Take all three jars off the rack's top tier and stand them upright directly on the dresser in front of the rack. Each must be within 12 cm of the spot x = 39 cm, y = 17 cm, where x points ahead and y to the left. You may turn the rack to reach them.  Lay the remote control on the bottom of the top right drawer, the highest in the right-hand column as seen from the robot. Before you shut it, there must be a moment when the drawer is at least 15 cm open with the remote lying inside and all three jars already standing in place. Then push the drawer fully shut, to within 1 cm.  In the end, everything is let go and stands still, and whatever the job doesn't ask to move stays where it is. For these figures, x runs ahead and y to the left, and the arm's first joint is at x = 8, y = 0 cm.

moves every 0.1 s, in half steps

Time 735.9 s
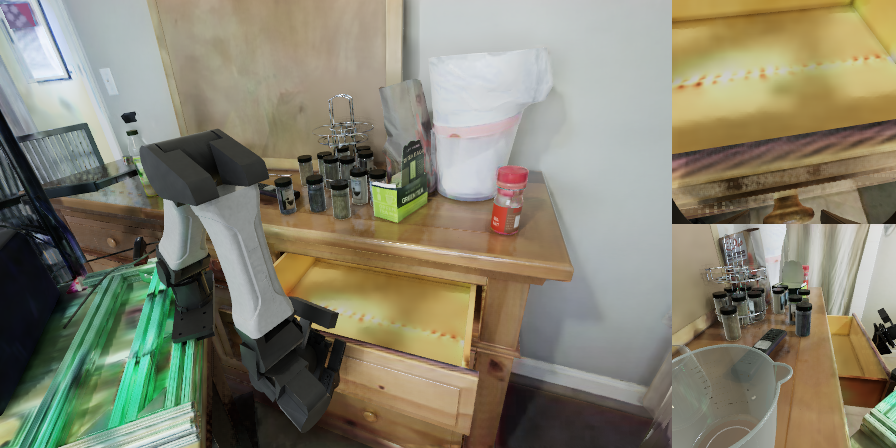C528 R483641356542562566584501446060

R505498505
R505498503
R504472499
R503444497
R507398486497500495511
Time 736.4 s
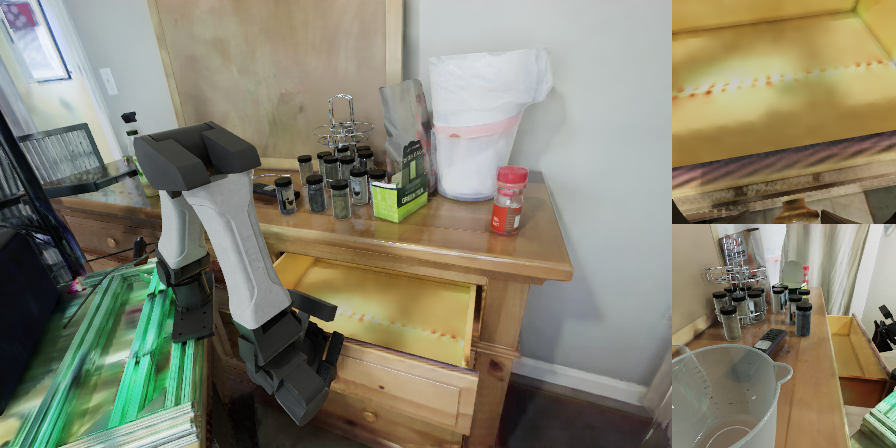C528 R482635357540562568584505446063

R505366480494500493510
R504348493490498494508
R505346503488498493500
R501352527483494498500
R494360549479490506500
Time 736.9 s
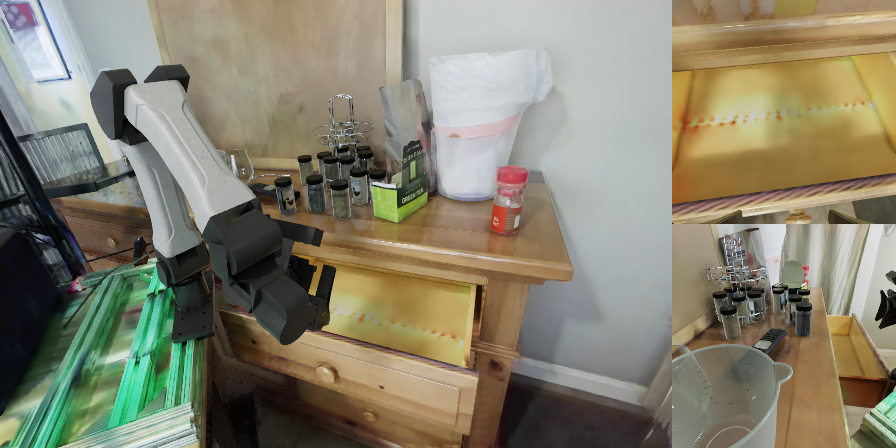C528 R480602361538564566587500450073

R486366564478490510500
R482370565479492514500
R473378571479488514500
R469384579479484514500
R458398592478476512500
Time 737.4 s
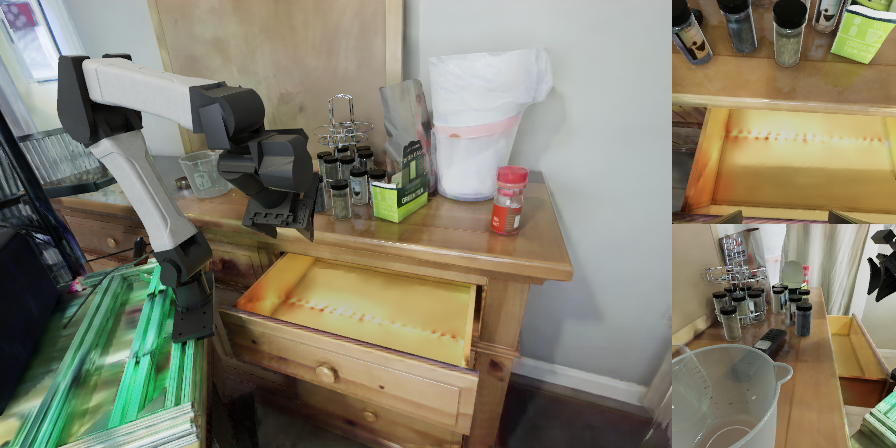C528 R474573381524574563594497467073

R452406600480472511500
R440424609482464511500
R435436613484458508500
R431452620483454507500
R432460624483452507500
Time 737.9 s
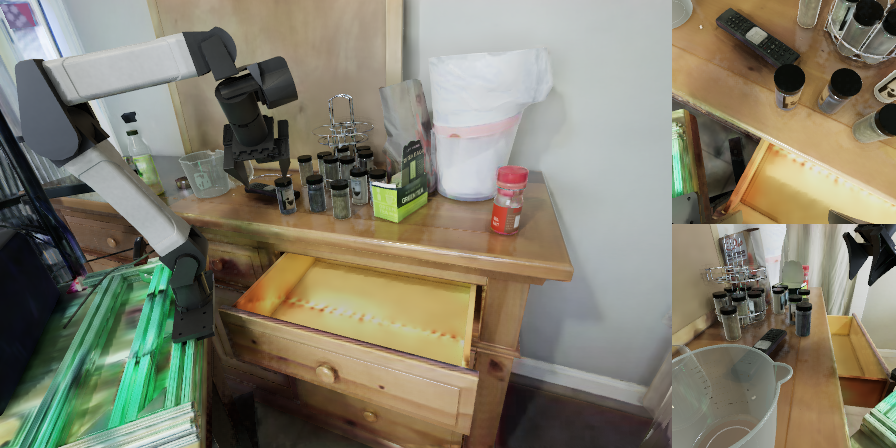C528 R459557409497580560600497509073

R439474630483452505500
R454486637482454503500
R468512645479454499500
R476526651479452497500
R487542654480452493500
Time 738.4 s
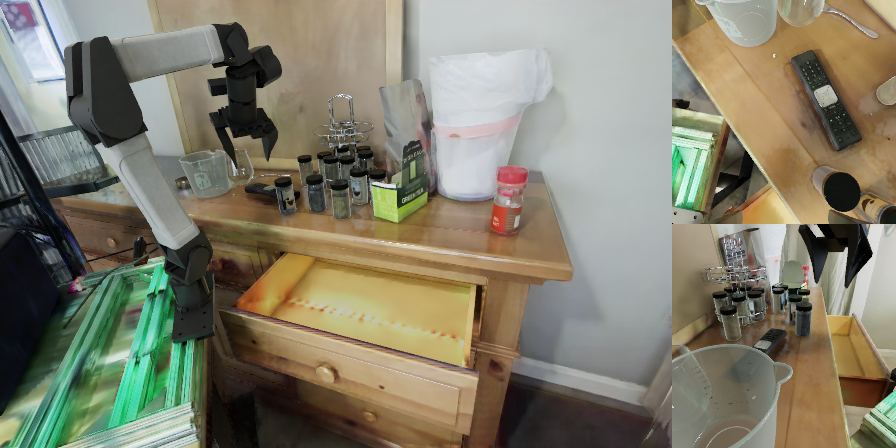C528 R446556439473585544586500552073

R497552658482450488500
R504556646486452487500
R505554635488454487500
R509542597493464488500
R508532568493474489500
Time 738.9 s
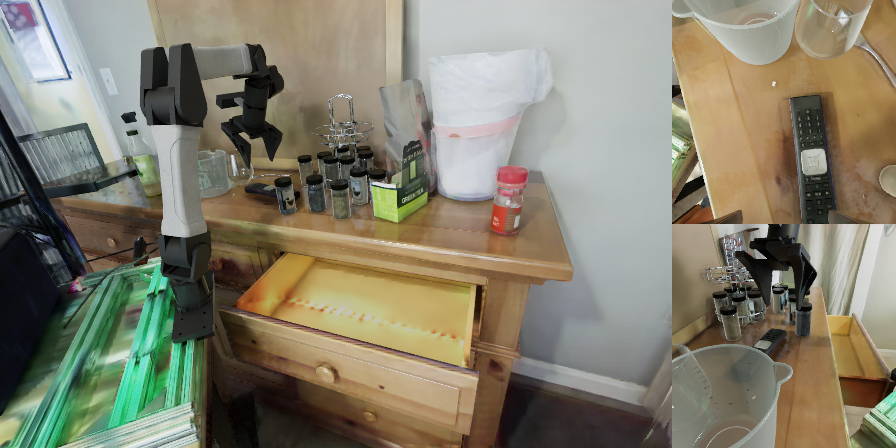C528 R444564466466590528566502575073

R512520536496486493500
R512516522498494494500
R509518512
R507520511
R506518509
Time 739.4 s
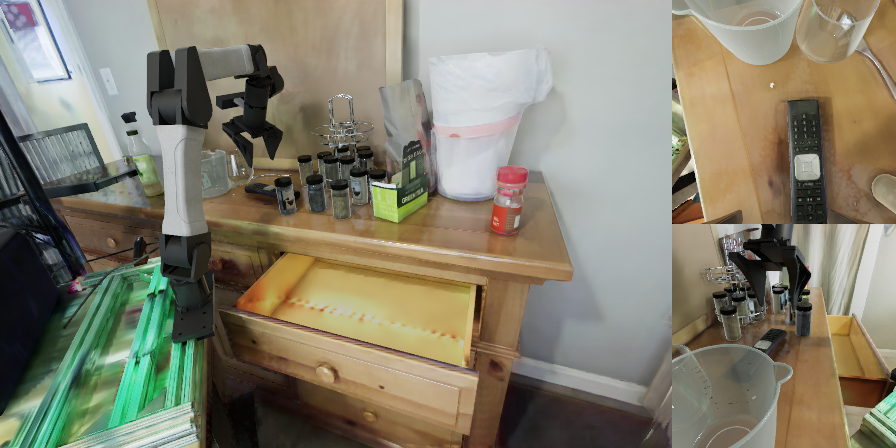C528 R444564468466590527563500578073

R506518509
R506518509
R505514509
R504506507
R502498506
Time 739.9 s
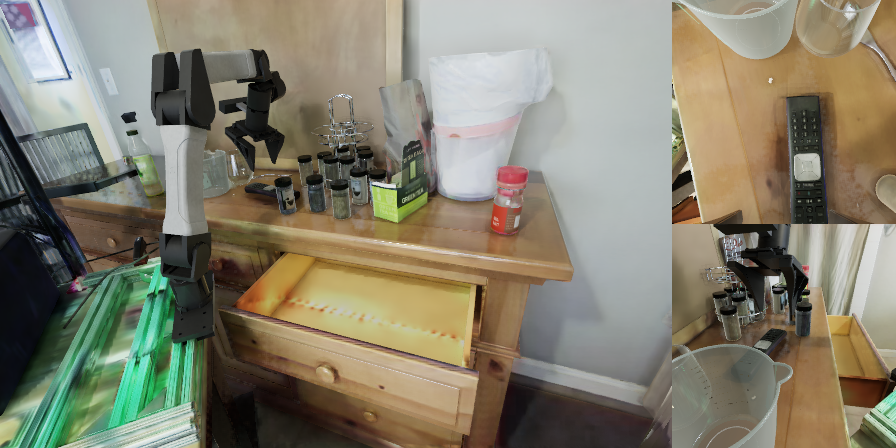C528 R445567468467591524563502578073

R501496504
hold
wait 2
R499518513500498500500
R497536526
R493566537496494501500
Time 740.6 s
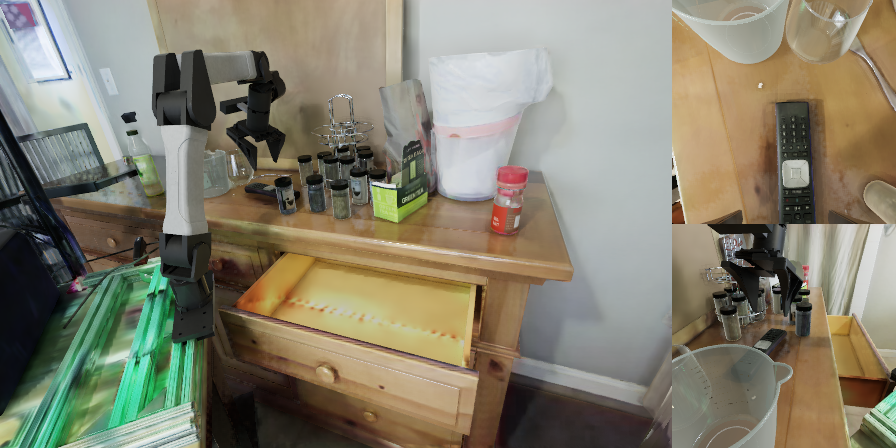C528 R445568473468591528562498579073

R490592540492494502500
R492592523491496505500
R492586502487498506500
R494570487489500505500
R494564487490500503500
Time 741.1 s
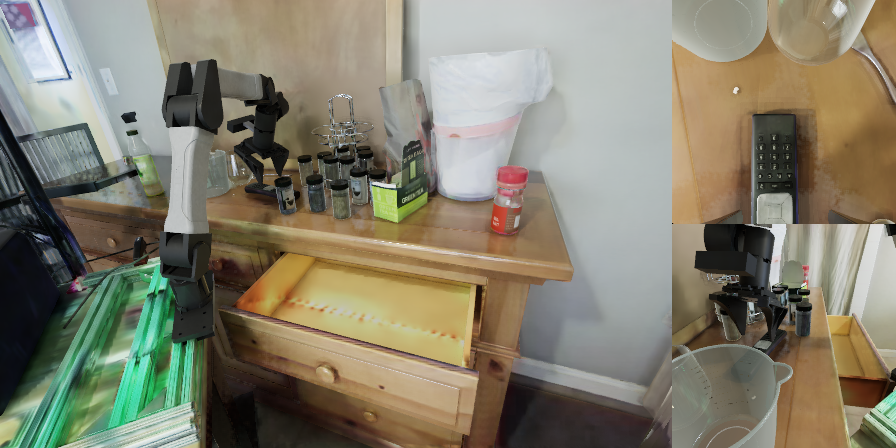C528 R445582480467590527560497580073

R493562481490500503496
R492560479491500505500
R492548479489500505500
R492532479491500505500
R493522483492500502500
